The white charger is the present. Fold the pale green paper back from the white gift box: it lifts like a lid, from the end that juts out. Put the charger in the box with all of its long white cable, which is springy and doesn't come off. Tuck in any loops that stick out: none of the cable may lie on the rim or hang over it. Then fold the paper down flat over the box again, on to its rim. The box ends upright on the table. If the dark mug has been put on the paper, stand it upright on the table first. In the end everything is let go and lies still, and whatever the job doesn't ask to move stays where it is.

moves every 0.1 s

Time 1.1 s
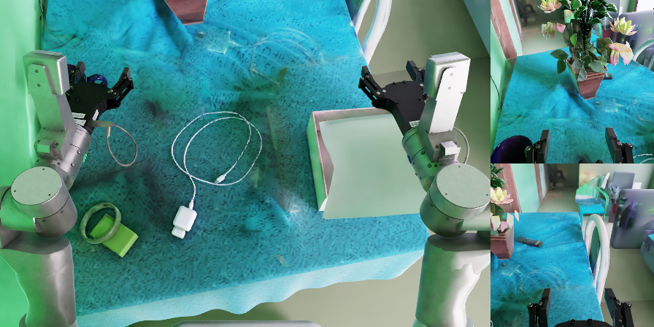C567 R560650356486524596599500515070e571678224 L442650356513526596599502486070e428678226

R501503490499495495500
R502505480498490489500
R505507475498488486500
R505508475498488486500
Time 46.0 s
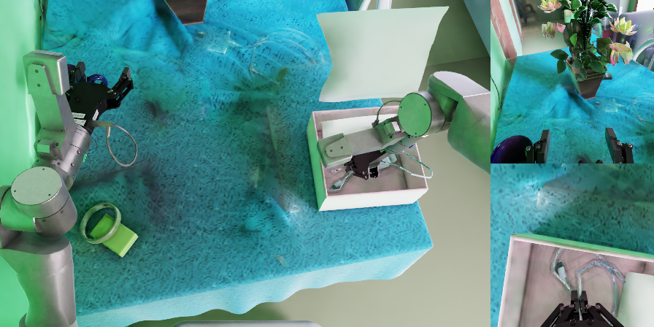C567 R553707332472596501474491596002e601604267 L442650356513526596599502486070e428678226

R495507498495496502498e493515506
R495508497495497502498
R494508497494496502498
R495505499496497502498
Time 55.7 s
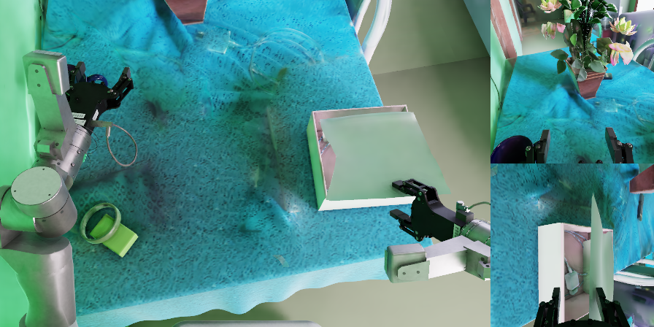C567 R565678306461568562495431572046e629615195 L442650356513526596599502486070e428678226

R500539488
R500535491499499500500
R500531495
R500527498500500500500
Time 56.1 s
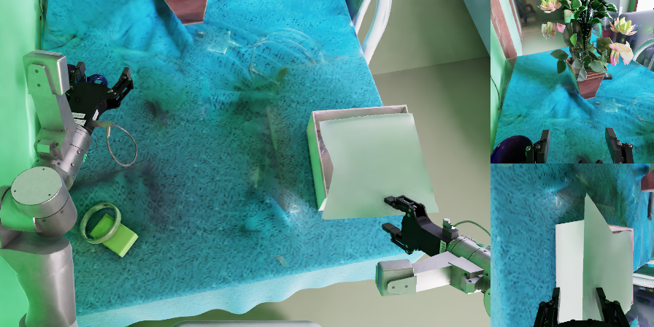C567 R565690303461568563495430572046e629613198 L442650356513526596599502486070e428678226

R500524498e503492520
R500516498e502493514
R500509496
R500484494494500499511
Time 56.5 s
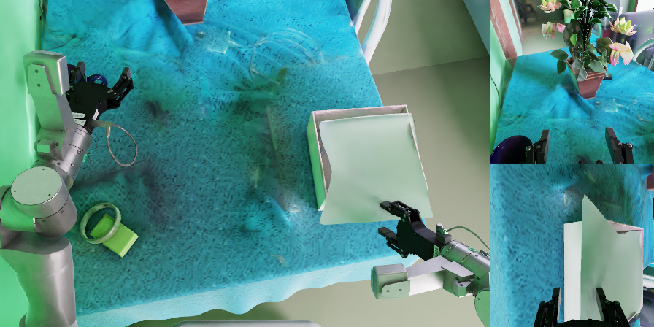C567 R565695302461569561494432574048e630612202 L442650356513526596599502486070e428678226

R501464489489500499511
R500446502491500500509
R500442514492500500500
R499440521492500499500
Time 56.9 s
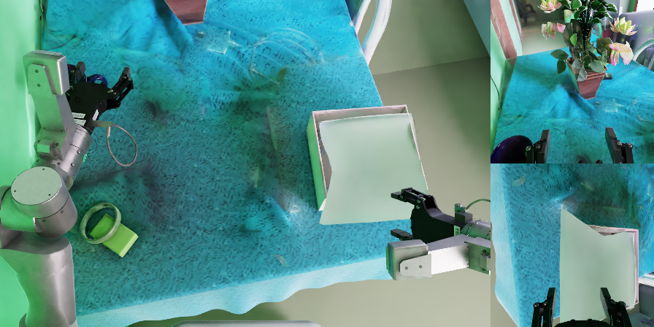C567 R565677301462580547494447585058e630612199 L442650356513526596599502486070e428678226

R499440524492500499500
R500462518497499499500
R500485510
hold
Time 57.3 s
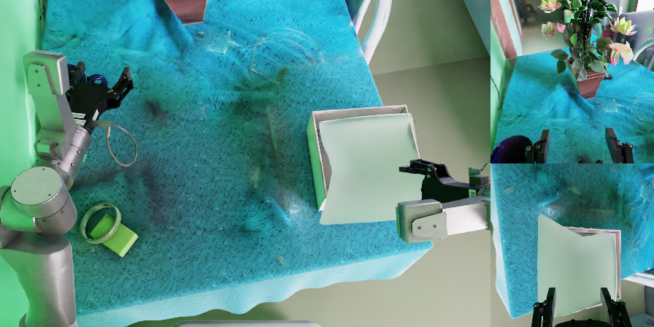C567 R565665306462582543493452587058e630611207 L442650356513526596599502486070e428678226

hold
hold
hold
hold
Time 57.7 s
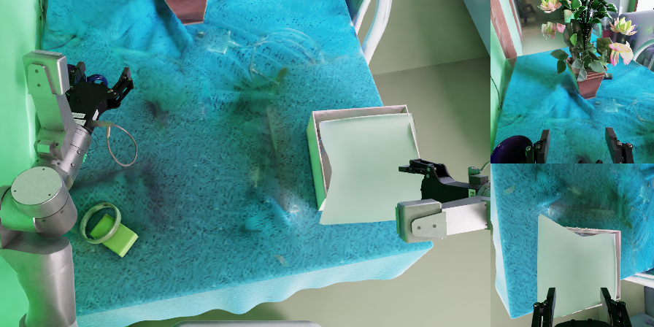C567 R564665306462582543493452587058e630611207 L442650356513526596599502486070e428678226

hold
hold
hold
hold
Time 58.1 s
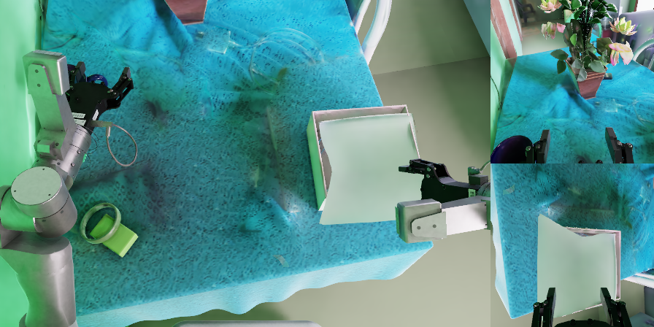C567 R564665306462582543493452587058e630611208 L442650356513526596599502486070e428678226

hold
hold
hold
hold
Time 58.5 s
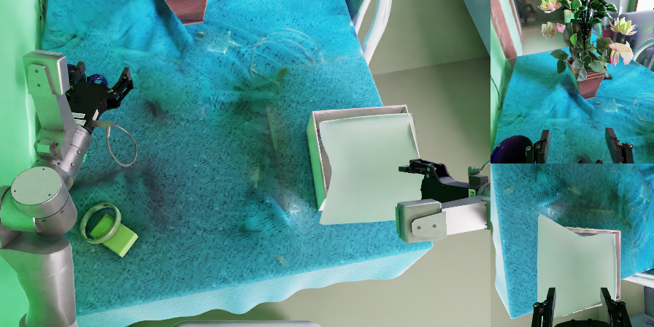C567 R565665306462582543493452587058e630611208 L442650356513526596599502486070e428678226

done
